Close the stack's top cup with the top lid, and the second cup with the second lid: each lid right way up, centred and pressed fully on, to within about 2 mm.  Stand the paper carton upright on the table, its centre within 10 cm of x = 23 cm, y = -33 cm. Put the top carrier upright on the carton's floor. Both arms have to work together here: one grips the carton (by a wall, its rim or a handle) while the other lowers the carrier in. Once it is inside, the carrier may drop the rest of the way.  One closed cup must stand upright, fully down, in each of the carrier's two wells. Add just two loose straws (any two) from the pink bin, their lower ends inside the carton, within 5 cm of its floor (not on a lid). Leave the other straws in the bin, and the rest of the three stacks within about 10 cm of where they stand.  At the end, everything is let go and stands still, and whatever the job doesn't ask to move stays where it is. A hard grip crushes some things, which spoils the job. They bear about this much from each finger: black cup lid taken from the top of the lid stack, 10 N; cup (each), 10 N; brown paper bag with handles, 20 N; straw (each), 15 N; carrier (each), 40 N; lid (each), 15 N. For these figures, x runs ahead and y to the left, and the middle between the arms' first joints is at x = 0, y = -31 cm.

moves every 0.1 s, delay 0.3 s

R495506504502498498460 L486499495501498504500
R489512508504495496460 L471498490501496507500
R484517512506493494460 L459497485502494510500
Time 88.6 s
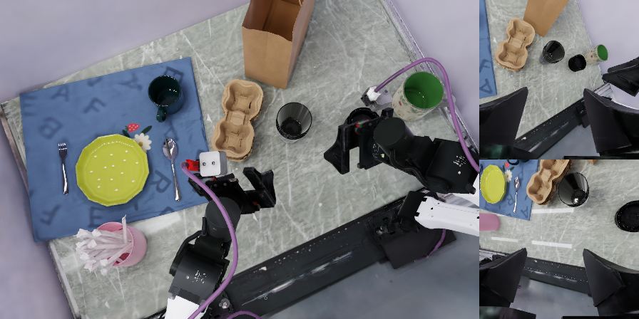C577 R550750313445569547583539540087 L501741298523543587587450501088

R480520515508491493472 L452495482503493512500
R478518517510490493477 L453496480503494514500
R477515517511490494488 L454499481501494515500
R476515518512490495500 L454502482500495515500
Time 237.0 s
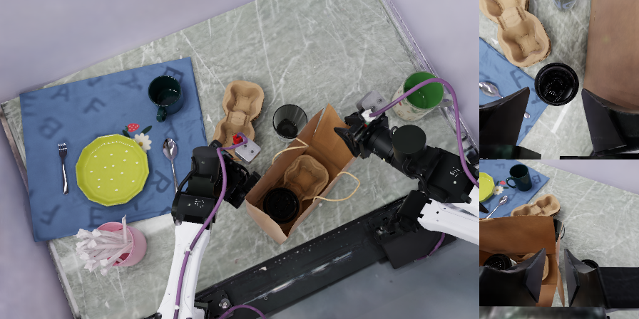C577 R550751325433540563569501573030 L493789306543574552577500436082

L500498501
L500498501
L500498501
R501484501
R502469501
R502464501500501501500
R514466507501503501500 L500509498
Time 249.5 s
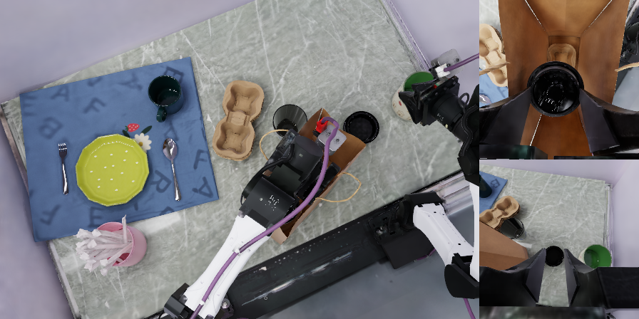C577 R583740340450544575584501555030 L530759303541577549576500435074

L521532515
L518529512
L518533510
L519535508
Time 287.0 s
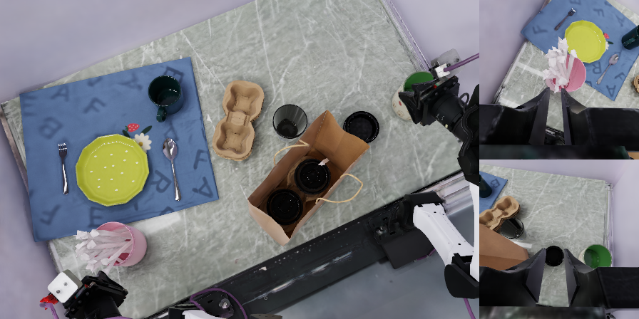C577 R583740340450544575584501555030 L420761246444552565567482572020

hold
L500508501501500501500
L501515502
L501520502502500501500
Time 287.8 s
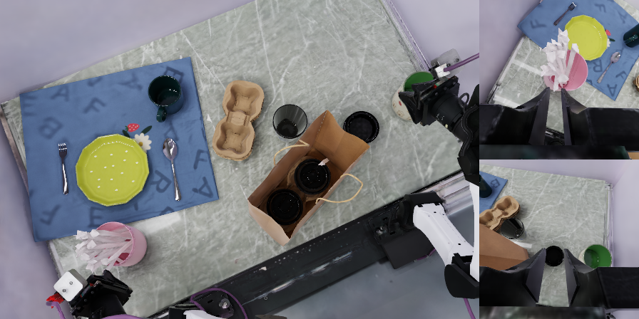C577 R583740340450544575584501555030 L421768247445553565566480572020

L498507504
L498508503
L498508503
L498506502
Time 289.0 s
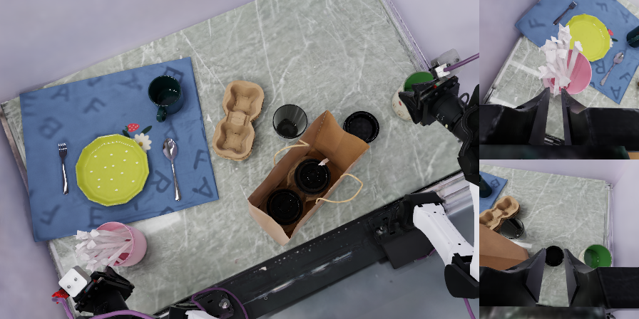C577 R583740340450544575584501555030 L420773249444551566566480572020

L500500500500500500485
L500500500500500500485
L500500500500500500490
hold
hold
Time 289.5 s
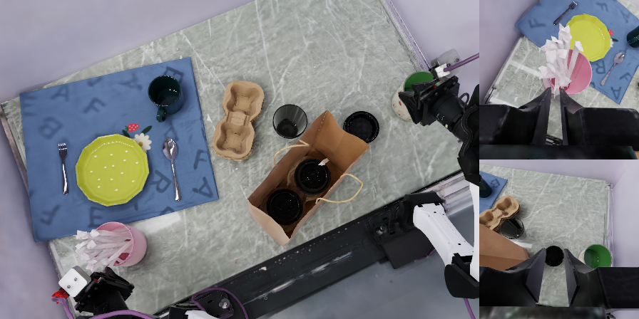C577 R583740340450544575584501555030 L420774249444551566566480572016

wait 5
L501477493
L502454485
L503431479
L507422477
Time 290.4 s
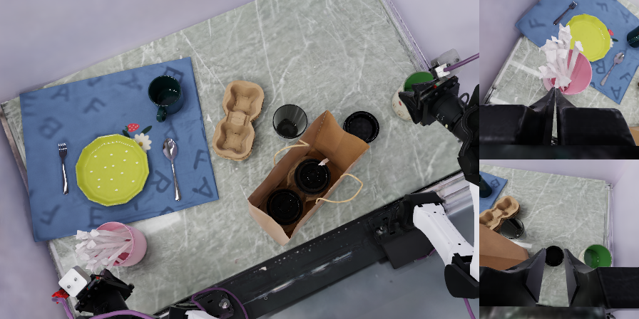C577 R583740340450544575584501555030 L420774249444551566566480572004

L517428484499505498500
L523433490497505496500
L528440502493507497500
L531446510490508498500
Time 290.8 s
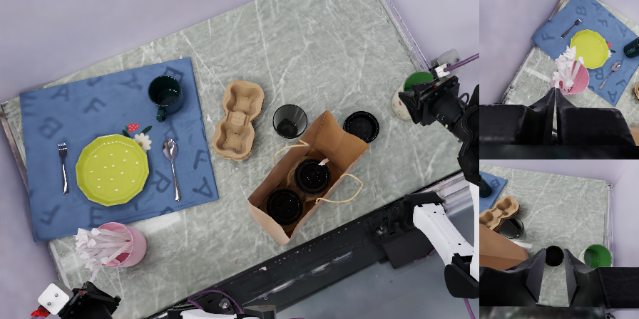C577 R583740340450544575584501555030 L417752242439549562563483576004

L533470520488513498500
L531489523486516498500
L526506523485517497500
L520507521485517499500
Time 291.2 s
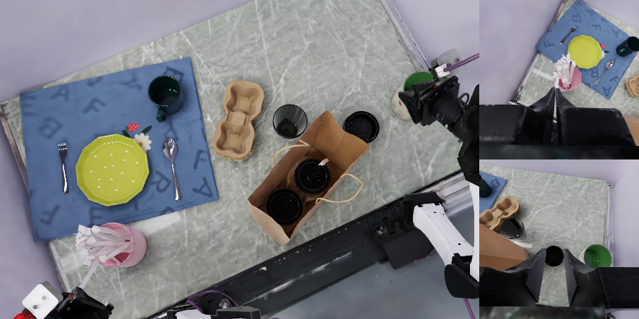C577 R583740340450544575584501555030 L420730242441550563569491572004

L515504521485517502500
L514501521485517503500
L514499524487518504500
L513497525489518504500
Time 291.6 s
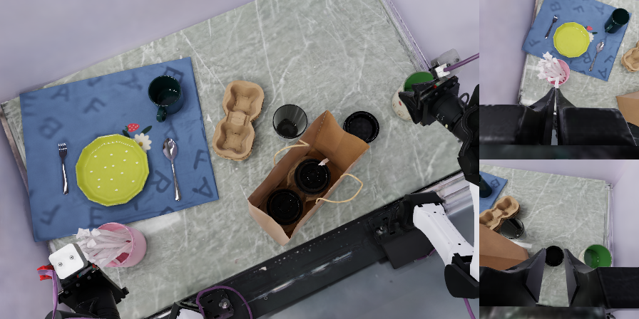C577 R583740340450544575584501555030 L428728251455557569583500555004

L512497528493519504500
L512495532495521503500
L508496521497516502500
L515491519501514502500
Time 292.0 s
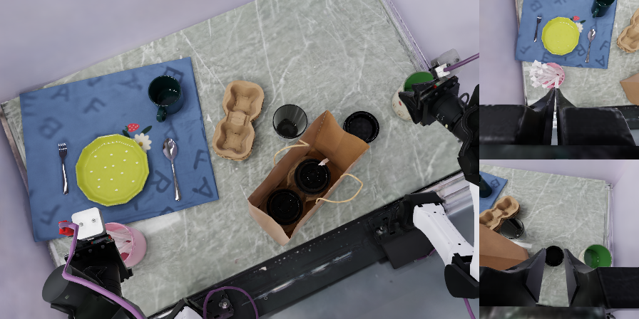C577 R583740340450544575584501555030 L433728263471564571595509531004

L525486517504513501500
L536481523506515500500
L538478525508513498500
L536480525508510496500
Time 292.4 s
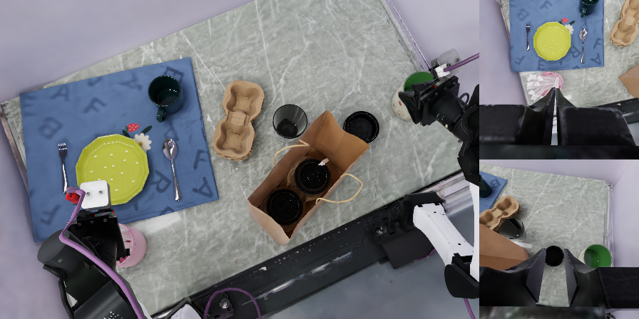C577 R583740340450544575584501555030 L435728273482567572598510515004

L534481524508507495500
L525482518508503497500
L524479519509502497500
L525478520509502497500
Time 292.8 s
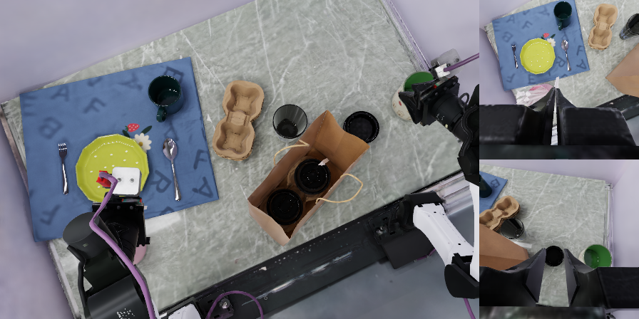C577 R583740340450544575584501555030 L448723281496562578600508498004

L530475524510504497500
L523478521509503497500
L522479521509502497500
L523478522510502497500
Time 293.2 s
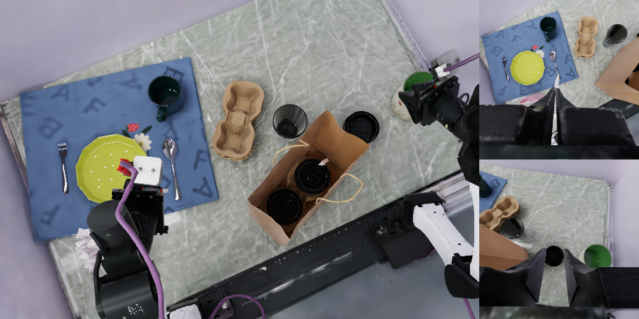C577 R583740340450544575584501555030 L458719287505558582599505491004

L530474525511505497500
L523477521510503497500
L523476522510503497500
L525477521510503496500
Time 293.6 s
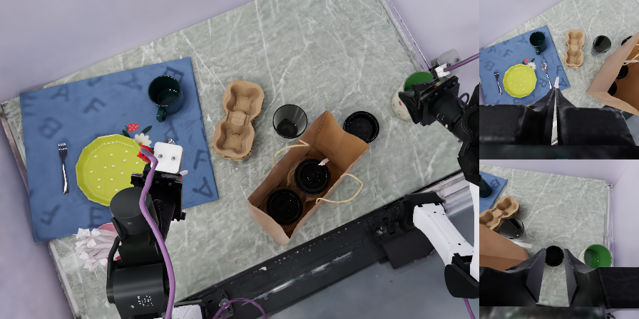C577 R583740340450544575584501555030 L467715293512552584599503484004

L532473524512505496500
L525476520510504497500
L525475518510504497500
L527474516511504496500
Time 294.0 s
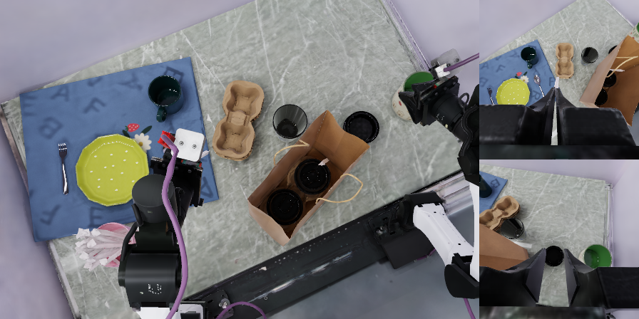C577 R583740340450544575584501555030 L477710300520546586597502477004

L535474514511506496500
L526479510509505496500
L526477508510505496500
L528478506509505496500
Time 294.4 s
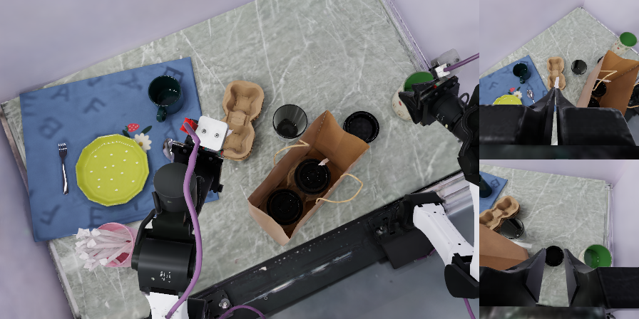C577 R583740340450544575584501555030 L487705306528539588595501469004

L534476502510506496500
L538475500511508495500
L537479496509507495500
L533479494509506495500
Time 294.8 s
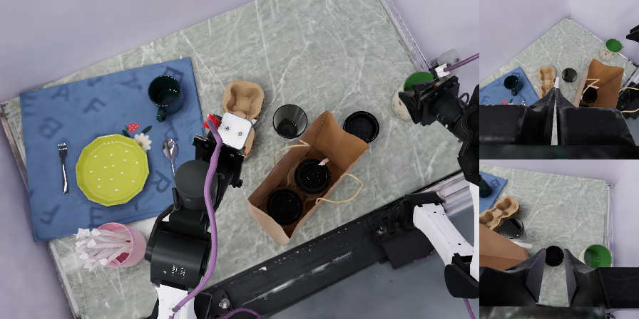C577 R583740340450544575584501555030 L498701308537532587592500461004

L535479490508509496500
L531479487508510496500
L528479485508510496500
L521485489506508497500
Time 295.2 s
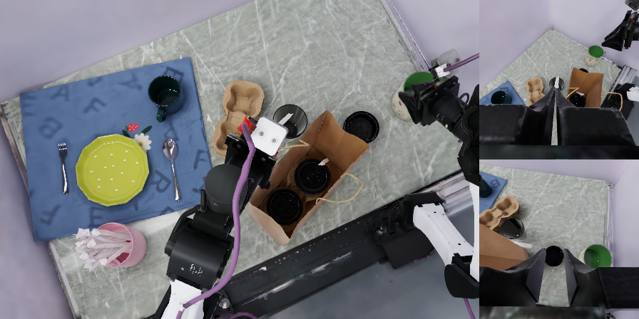C577 R583740340450544575584501555030 L512698307547527584587500451004

L518490490504508498500
L515492491503509498500
L515493491503509499500
L514493491503509499500
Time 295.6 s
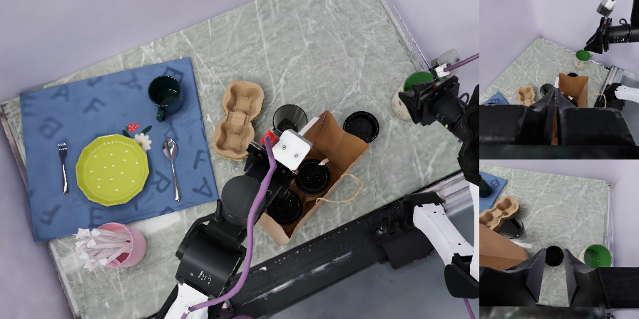C577 R583740340450544575584501555030 L520695302556522580582500443004

L513493492503508499500
L511493492503507499500
L509492492503507499500
L509492491503507499500
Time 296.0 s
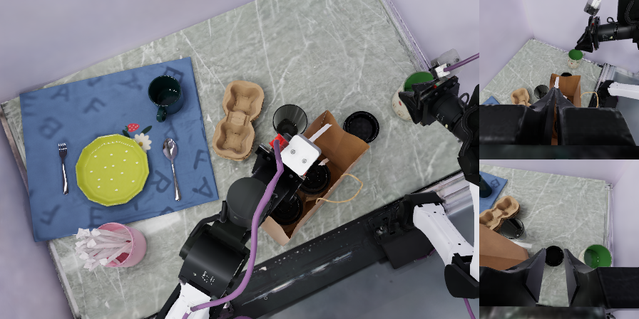C577 R583740340450544575584501555030 L524695300561522576578499437004

L508493492503506500500
L506494494503505500500
L503495496503503500500
L501495498503502501500
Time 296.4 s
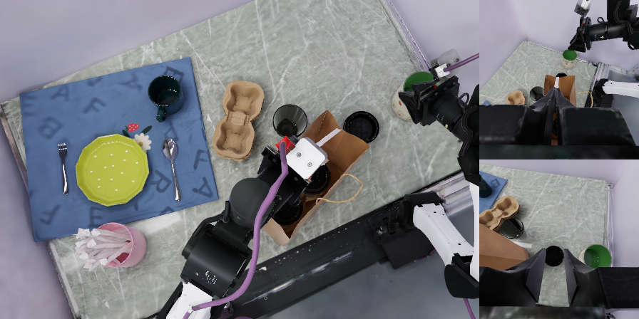C577 R583740340450544575584501555030 L527694299565521573575498434004

L500495498503502501500
L499495498503501501500
L499495498503501501500
L499495498
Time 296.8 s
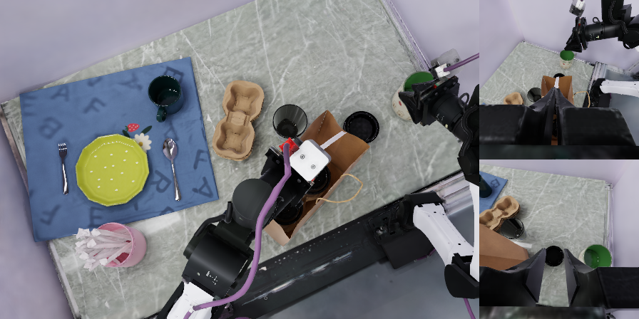C577 R583740340450544575584501555030 L529694298567521571573498432004

L500498498
hold
hold
hold
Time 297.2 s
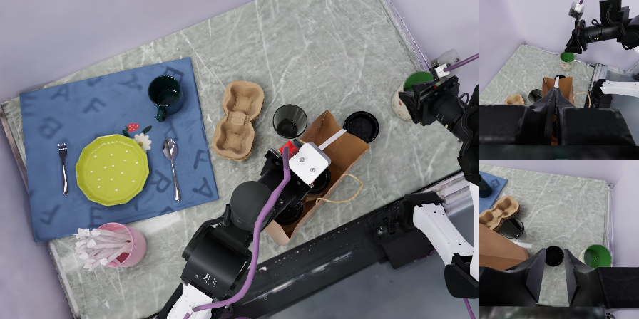C577 R583740340450544575584501555030 L528693297568519571573500431004

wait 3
L505514504496500504500
L511528508493500508500
L516540512491499512500
L513537511492499511500
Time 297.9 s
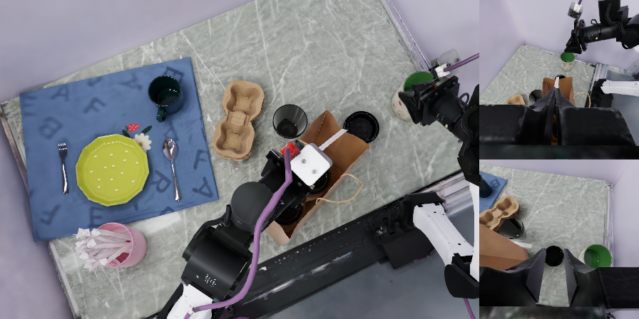C577 R583740340450544575584501555030 L529693297568519571572501431004

L515538515493499511500
L516535517495499510500
L521535519497501510500
L520527518499501507500
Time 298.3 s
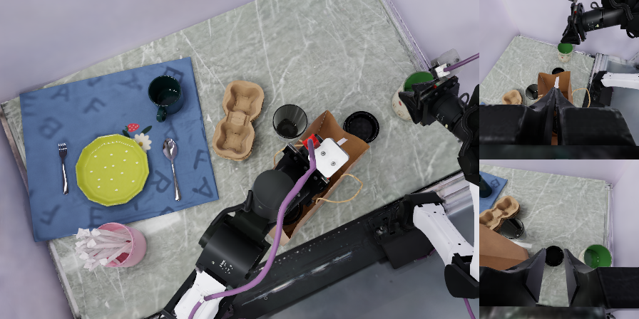C577 R583740340450544575584501555030 L534702299568529567570502429004

L522523521501501506500
L524519523503501505500
L528522525503502506500
L523519521503502505500
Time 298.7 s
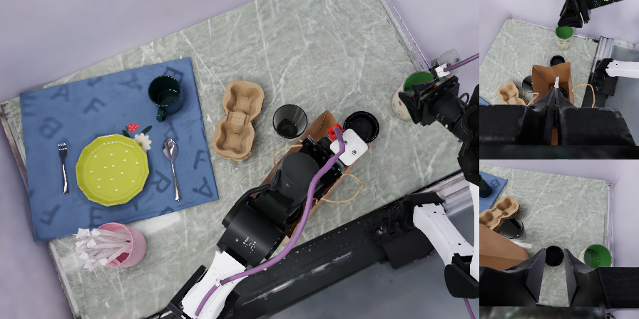C577 R583740340450544575584501555030 L540714302566542563568504427004

L519520519503501504500
L515522516502501504500
L514522515502501503500
L511520513503500502500
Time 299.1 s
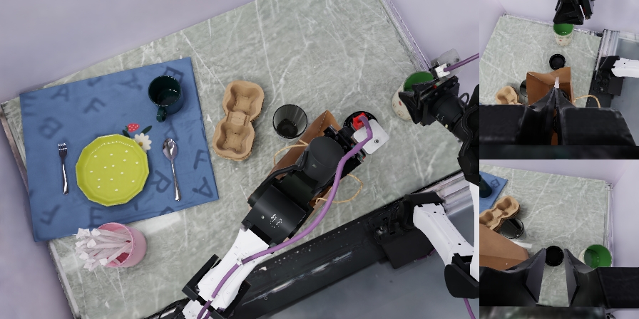C577 R583740340450544575584501555030 L548723307565548559565507424004

L509522512503499501500
L505515509504499500500
L504511508505499498500
L504508508506499497500
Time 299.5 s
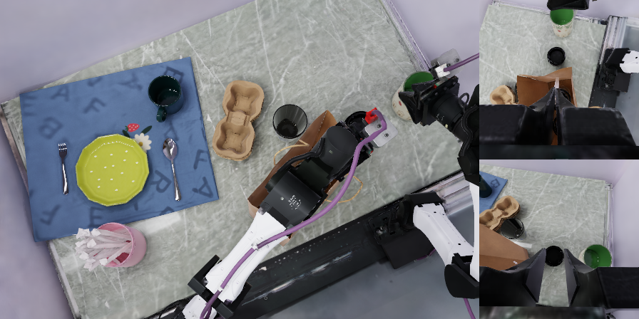C577 R583740340450544575584501555030 L553737311562556555562508422004

L502503506506499497500
L499507510505499498500
L496510514504499498500
L494505512504499498500
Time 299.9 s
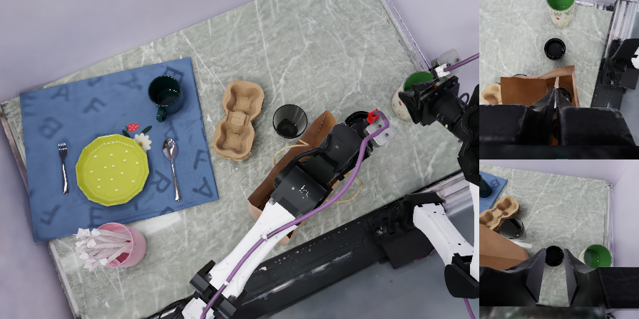C577 R583740340450544575584501555030 L554750313559561553562508422004

L492506512504498498500
L491502512504498497500
L489504512504498497500
L489498511504498497500
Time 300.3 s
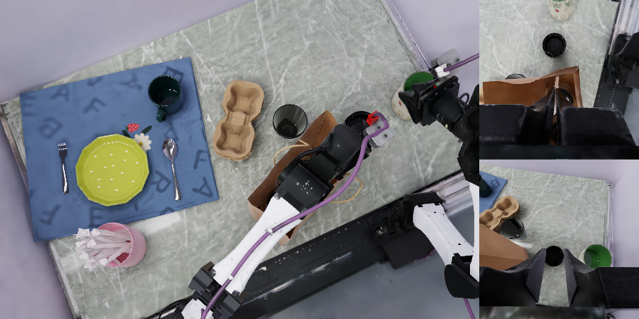C577 R583740340450544575584501555030 L555758314558563552561509421004

L491494508505499496500
L494491506505499496500
L494493504505499496500
L494493505504499496500
